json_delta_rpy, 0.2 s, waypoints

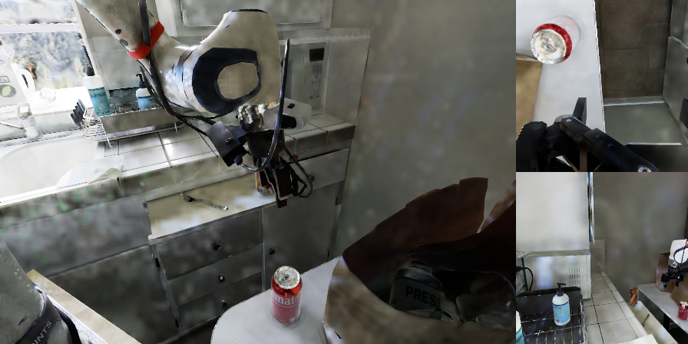R 418 -213 253, 9 -7 -99, 65 76 0, 87. Camera 1 -410 576, 76 42 -50, 47 -88 -3

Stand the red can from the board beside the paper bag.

{"arm": {"position": {"x": 49.6, "y": 23.5, "z": 26.7}, "rotation": {"roll": 0.9, "pitch": 2.6, "yaw": 2.0}}}
